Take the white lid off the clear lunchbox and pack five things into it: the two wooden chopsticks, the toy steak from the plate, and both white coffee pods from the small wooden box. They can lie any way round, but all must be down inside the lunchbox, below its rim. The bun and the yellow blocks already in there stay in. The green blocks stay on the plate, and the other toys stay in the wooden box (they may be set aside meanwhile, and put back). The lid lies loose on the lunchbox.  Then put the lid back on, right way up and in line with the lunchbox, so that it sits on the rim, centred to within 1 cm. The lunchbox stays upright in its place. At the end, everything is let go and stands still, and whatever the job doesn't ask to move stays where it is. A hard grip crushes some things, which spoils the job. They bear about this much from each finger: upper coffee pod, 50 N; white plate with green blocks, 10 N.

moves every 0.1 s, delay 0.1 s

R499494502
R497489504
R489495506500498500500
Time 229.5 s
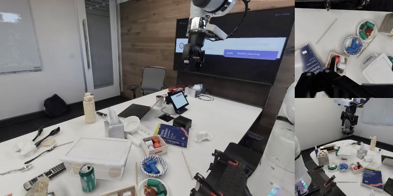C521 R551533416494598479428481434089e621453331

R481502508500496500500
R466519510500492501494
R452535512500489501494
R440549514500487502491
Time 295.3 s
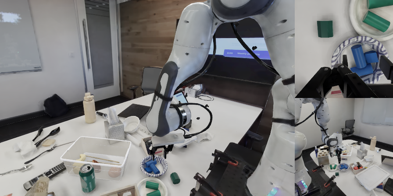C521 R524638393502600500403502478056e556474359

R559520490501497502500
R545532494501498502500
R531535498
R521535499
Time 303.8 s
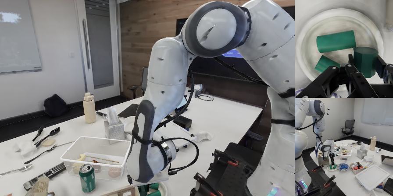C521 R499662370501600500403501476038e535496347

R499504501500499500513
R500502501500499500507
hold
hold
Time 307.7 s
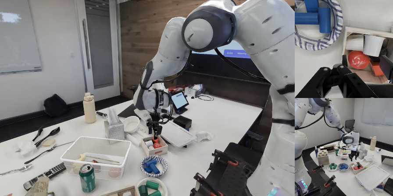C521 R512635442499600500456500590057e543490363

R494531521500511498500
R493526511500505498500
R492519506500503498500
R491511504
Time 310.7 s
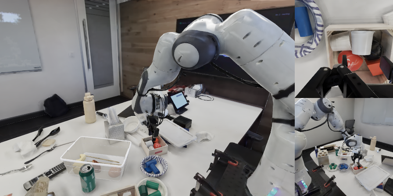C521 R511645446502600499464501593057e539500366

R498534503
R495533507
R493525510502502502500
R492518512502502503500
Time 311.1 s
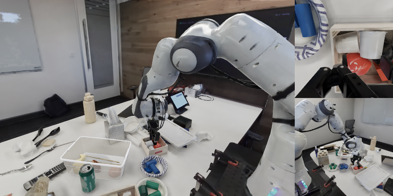C521 R513651444504600497464504593057e538503367

R491513511502502503500
R491511510502502503500
R491511509502502503500
R492511509502502503500
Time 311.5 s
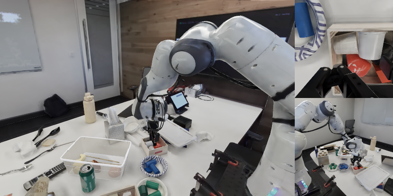C521 R512652445503600498464503593057e537505368

R494510508502501503500
R497508506
R499505504501500501460
R499501502500499500460
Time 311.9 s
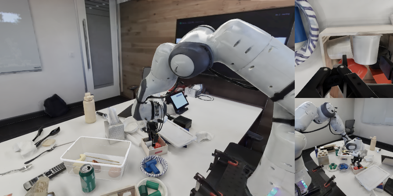C521 R511655447501600499467501594054e537507370

R499498500500499500460
R499498499500499500460
R500500495499499500462
R500500495499499500462
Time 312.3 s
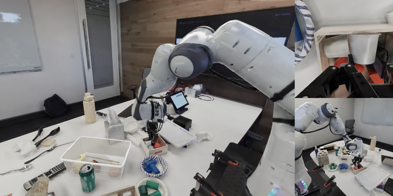C521 R511654448501600500467500594038e537507370

R500500495499499500462
R500500495
R500500496
R500500496
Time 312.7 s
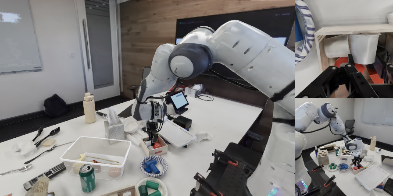C521 R510655448501600500466500594038e537507370

R500499496
R501499496
R501490496
R501481496
R501466496
R502451498
R503439499
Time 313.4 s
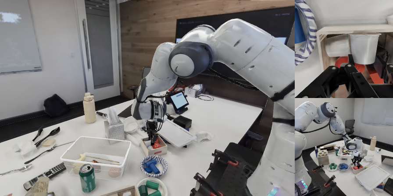C521 R509651448500600500465500594038e538504369

R505434498
R502436494
R499440490
R486453482500499498490
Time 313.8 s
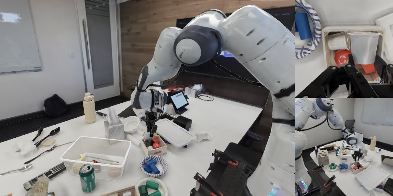C521 R507635447498600499464500593038e540495364

R474464475500497497490
R458477467501495497490
R446486462501495497490
R437492462502494497490
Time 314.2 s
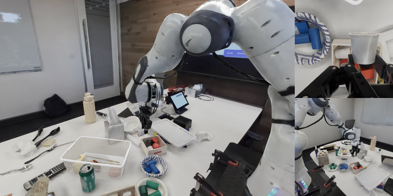C521 R494627437498600498458501591038e541490357

R432494463502494497490
R430497467502494497490
R430499471502494496490
R434502475503494496490
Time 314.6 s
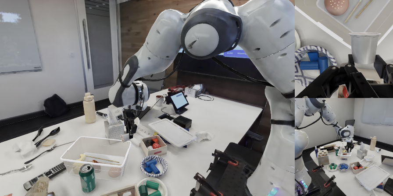C521 R472626421498600497451502587038e538493350

R437505479503494496490
R450511487504495497490
R462516495504497497490
R475527502504499497490
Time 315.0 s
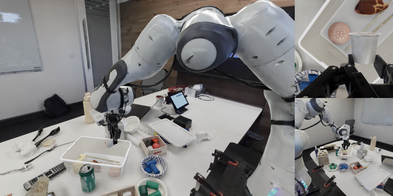C521 R455628411498600497444502583038e534500347

R482536506503500496490
R489546509503501497490
R492553512503502498490
R494557515503502499490
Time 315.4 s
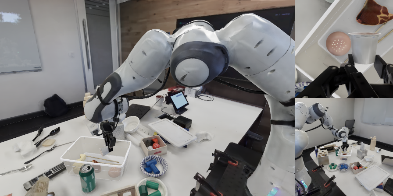C521 R453640409501600497443503582038e530509348

R493558516503503500490
R492548516503503501490
R490538515503503501490
R489522514503503501490
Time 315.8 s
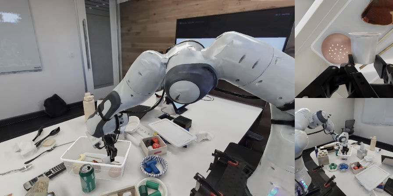C521 R454656410502600497443504582038e528519351

R488510512503503502490
R489502511502503502490
R490498511502502502490
R492498511502502502516
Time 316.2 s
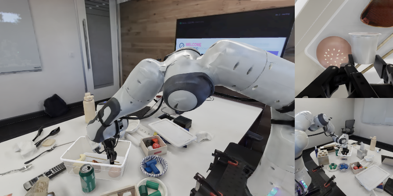C521 R453658410502600498443503582038e527524352

R494499511502503501516
R496500509502502501516
R498501507502501500510
R499502504
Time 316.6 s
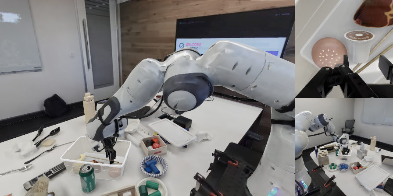C521 R451658412500600499445501583055e527524353

hold
hold
hold
hold
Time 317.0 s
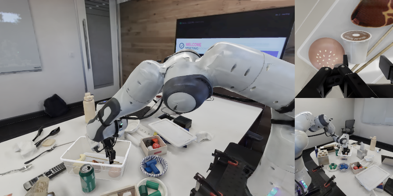C521 R451658413501600500445501583055e527525353

hold
hold
hold
hold
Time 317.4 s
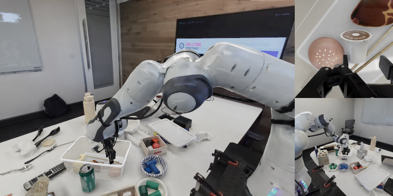C521 R451658413501600500444501583055e527525353

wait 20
R501491499
R501483499
R502467500
R504454500
R512446502
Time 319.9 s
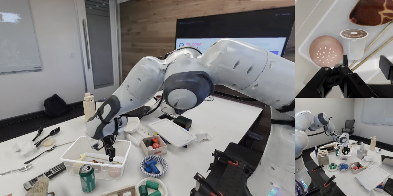C521 R450652414500600501444499583055e528520352

R520442503
R533450507498495499500
R542459510498489500500
R558474517499483501500
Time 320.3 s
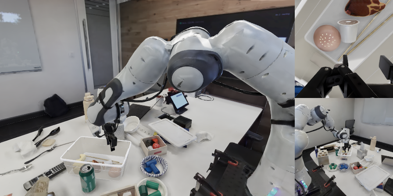C521 R456637417500600502443499582055e531507350

R568484524500479502500
R575494528500477503500
R577500530500477503500
R575502530500477504505
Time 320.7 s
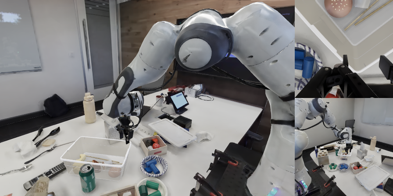C521 R477634427500600504428498569055e537496354

R572502530500478505505
R569501530500478506505
R568500530500478507500
R564501530500478507500
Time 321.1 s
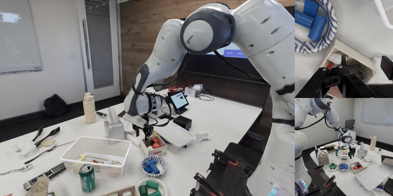C521 R500637436498600504415496552060e544490364

R560503530500479506500
R545512525500484506500
R531522520501488505500
R514526512501492504500
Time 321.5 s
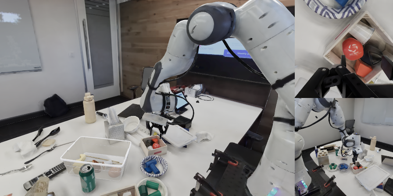C521 R519640444494600502407493537060e552487375

R503528508501495503500
R497523507502497502500
R494516509502499502500
R493510511502499503500
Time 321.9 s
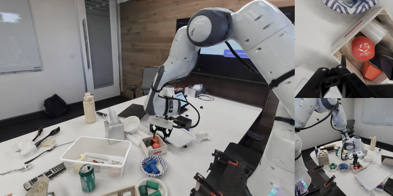C521 R521645443494600502406493534060e554489380

R493507513501500503500
R493506514501500503500
R494506514
R495506512
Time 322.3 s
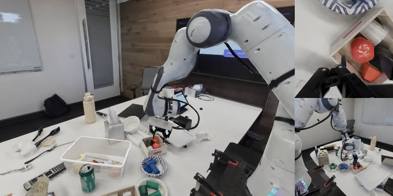C521 R520645444492600503406492534060e553490381

R497506508
R498504504
R499502501
hold
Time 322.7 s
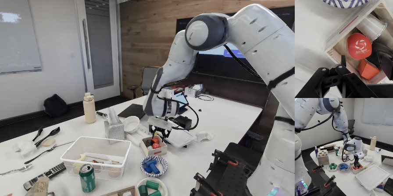C521 R520647446491600503406490534060e553492382

R499498498
R500498498
R501498499
R501498499
R501498499
R501498499
R501498499
R501498499
R501498499
R501498499
R501498499
R501498499
R501498499
R501498498
R502499498
R502499498
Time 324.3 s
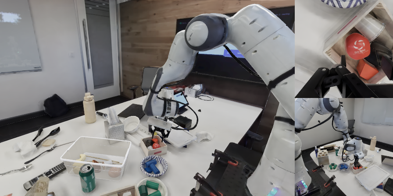C521 R519647446491599503406490534060e553492382

R501500498
hold
hold
hold
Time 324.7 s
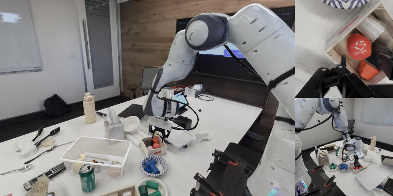C521 R519647445491600503406490533060e553492382

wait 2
R498507499
R495514497
R495522497
R494529498
R495531501
R495530504
R494527507
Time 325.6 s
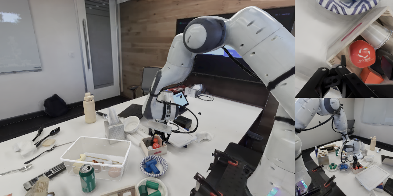C521 R520652443492600503406492534060e551495383

R494525508
R494524509
R494524508
R495520508
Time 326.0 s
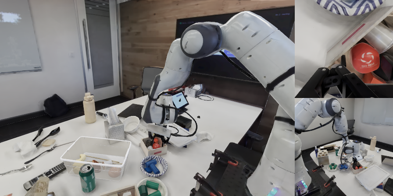C521 R519657443493600503406492534060e550499384

R495516507
R494512507
R494510506
R494509506
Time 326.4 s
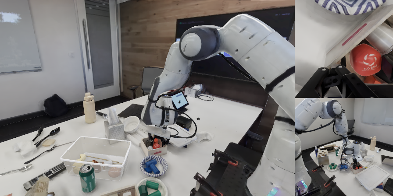C521 R519658443493600503406492534060e550501385

R495509506
R496509506500500501460
R498507505500500501460
R499504503500500500460
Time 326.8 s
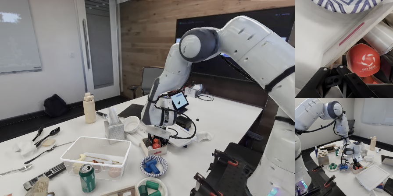C521 R518660445491600503407491534049e550502386

R499502500500499500460
R499500499501500500460
R500500499500500500460
R500500499500500500460
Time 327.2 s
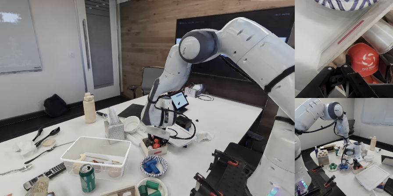C521 R518660445491600503406490534048e550503387

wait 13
R501491499
R501482499
R501467498
R501453498
R506444493
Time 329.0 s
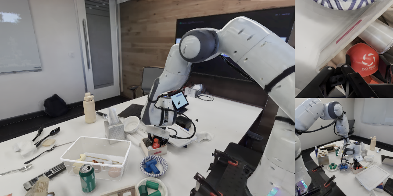C521 R517657446490599504406489534047e551500386

R512440487
R525450475
R537461465
R550477453
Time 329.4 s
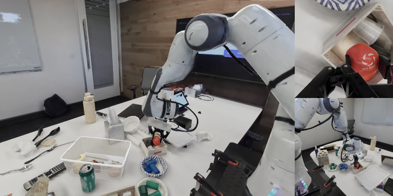C521 R521646443490599504406489534047e554490382

R559487447
R555497451
R550502458
R537508472
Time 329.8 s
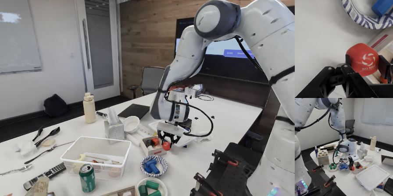C521 R536647428492600503406491534047e561485384

R527513482
R516523492
R510533497
R506535500
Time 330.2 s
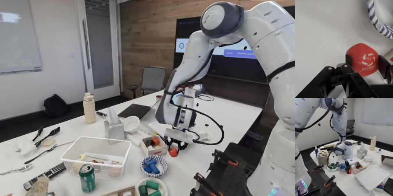C521 R542652422491600502406491534047e568489393

R502534504
R499524507
R497513509
R497505509
